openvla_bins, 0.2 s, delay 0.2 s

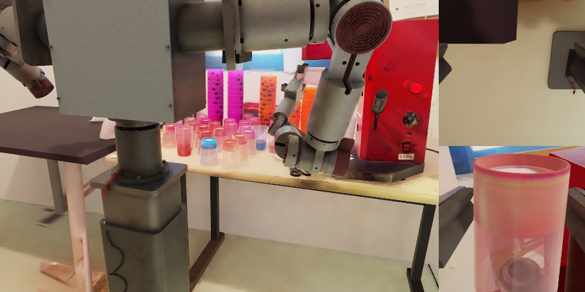R 317 -265 1252, 42 -59 69, -5 -77 -63, 60. L -501 -114 1264, -1 96 28, 94 11 -32, 82. Camera 456, -1 -95 -30

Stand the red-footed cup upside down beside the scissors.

128 128 129 128 128 128 166 128 128 128 128 128 128 253
